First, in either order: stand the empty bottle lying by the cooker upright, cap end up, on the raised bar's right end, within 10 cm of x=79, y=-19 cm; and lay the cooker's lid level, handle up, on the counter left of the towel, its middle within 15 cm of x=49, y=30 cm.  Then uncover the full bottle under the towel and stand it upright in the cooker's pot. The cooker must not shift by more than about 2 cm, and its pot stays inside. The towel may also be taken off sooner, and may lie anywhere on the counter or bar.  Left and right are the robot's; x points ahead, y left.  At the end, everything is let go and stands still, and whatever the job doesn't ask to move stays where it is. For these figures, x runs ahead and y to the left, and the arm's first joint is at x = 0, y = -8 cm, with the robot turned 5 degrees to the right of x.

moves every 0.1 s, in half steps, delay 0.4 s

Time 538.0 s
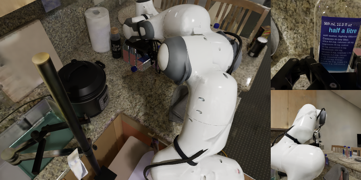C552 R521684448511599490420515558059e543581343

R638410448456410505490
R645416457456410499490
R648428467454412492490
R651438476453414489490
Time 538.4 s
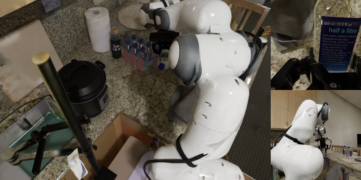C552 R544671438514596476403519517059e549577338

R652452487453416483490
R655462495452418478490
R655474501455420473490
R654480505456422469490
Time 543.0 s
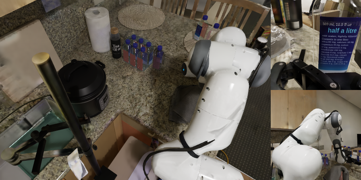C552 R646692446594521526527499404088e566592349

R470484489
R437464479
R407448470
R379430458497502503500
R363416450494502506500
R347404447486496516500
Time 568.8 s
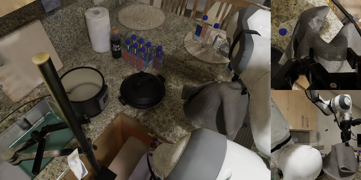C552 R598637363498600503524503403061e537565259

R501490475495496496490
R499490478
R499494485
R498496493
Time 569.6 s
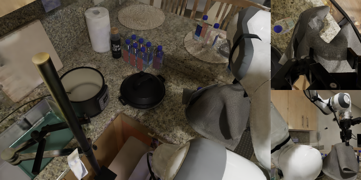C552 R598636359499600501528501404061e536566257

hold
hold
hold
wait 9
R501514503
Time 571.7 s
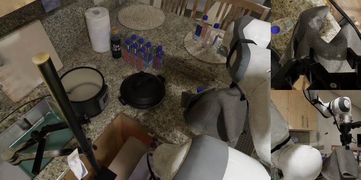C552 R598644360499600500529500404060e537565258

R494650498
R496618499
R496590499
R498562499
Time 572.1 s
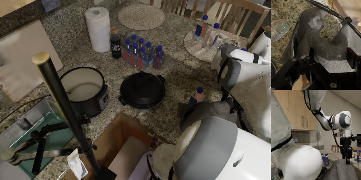C552 R598669360499600500529500404060e540563264

R498544499
R499532497
R497526497
R495520496
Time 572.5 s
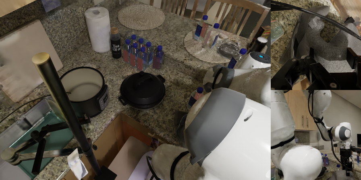C552 R597686360499600499529500404060e544561273

R493516495
R491516495
R492514493
R492514493
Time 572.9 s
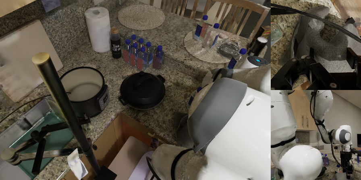C552 R598690361499600499528500404060e546560277

R492514493
R490514492
R490512492
R490512492
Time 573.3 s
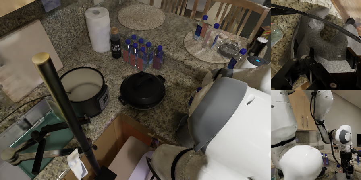C552 R598690361499600500528500404060e546560277

R491512490
R497504497
R503498503
R503498503500500500528
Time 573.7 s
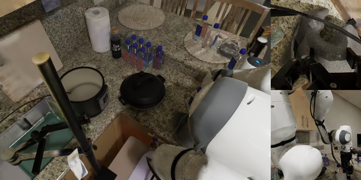C552 R598690361500600501528501404060e546560277

R503498503500500500528
R503498503500500500528
R503498503500500500521
R504496501500500500512
R504496501
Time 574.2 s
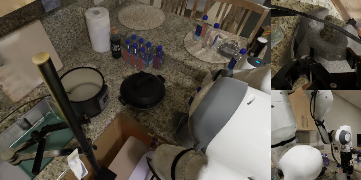C552 R598690361500600501528501404063e546560277

R504496501
R502498501
hold
hold
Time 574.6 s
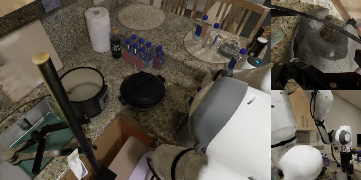C552 R598690361500600501528501404088e546560277

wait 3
R500482500
R500466500
R498438499
R494414498
R485408518500504500500
R476414536500510500500
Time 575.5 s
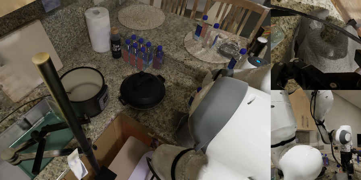C552 R599690362500600501528501404088e546560277

R459432579500516500500
R444450614499522502500
R434472646497526503500
R432490663494528504500
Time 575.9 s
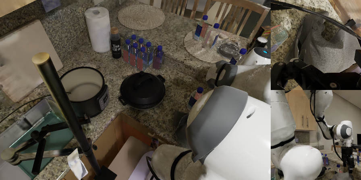C552 R600680364500600501528501404088e545560274

R442504653494526504500
R452512638494524506500
R465514602494520506500
R475510574494516504500
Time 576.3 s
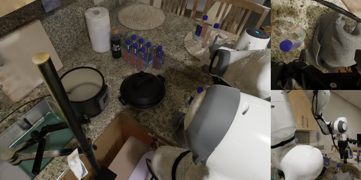C552 R594671380502600504521504402088e545560278

R482504543496514505500
R484498520496510505500
R485494507498510506500
R482492502498508506500
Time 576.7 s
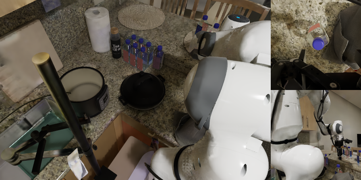C552 R587673399502600503513502401088e548560294

R483494500498508506500
R482494498498508506500
R485496499499506504500
R492496499
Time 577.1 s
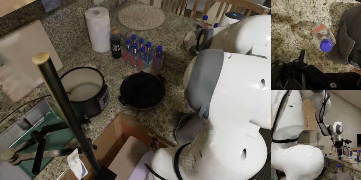C552 R588674403502600502512501401088e549560299

R496498499
hold
hold
hold
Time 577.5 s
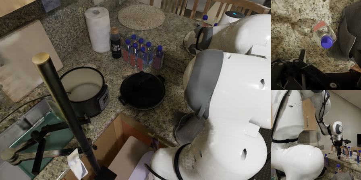C552 R586673403500600501509501400088e549560299

hold
hold
hold
R499516497500500500486
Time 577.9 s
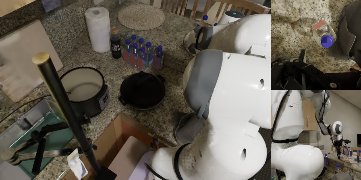C552 R585673403499600501508501400088e549560299

R499534497500500500486
R499566496500500500477
R501596498501500498487
R503600503503500499488
R502594505
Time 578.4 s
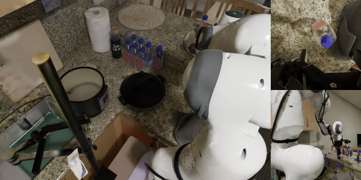C552 R585673403499600501508501400080e549560300

R504570506
R504552508505498498500
R504538508505498498500
R504530506505496498500
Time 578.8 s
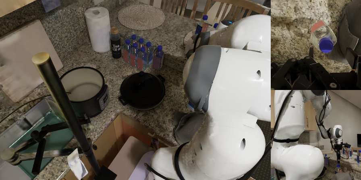C552 R585683401499600499507499400061e550561304

R502522505505498498460
R502518505507498498460
R502514505507498498460
R503512503507498498460
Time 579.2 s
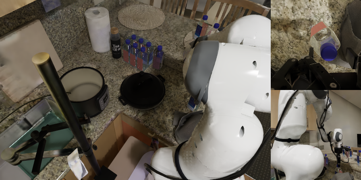C552 R585690402499600498507498400061e551562308

R503512503505496498461
R503512503505496498469
R504512501505496498469
R502512501504496499469
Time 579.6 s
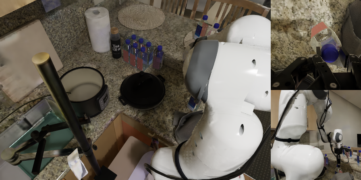C552 R585692402499600498507499400035e551563309

R502512501
R502512501
R502512501
R502512501
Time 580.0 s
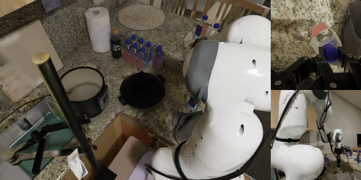C552 R585692402499600499507499400030e551562309

R502512501
R502512501
R502512501
R502512501
R502512501
R502512501
R502512501
R502512501
R502494501
R502476501
R502434501
R500392500
R501336498
R501292498
R499268497
R498260495501496496490
R473286499499490496490
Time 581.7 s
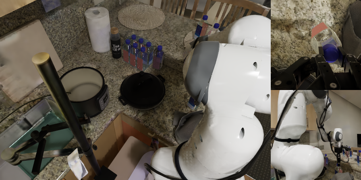C552 R585687403499600500507500400030e550562306

R448314502498486493490
R403370514496476492490
R368414524496468494490
R338450530496464494490
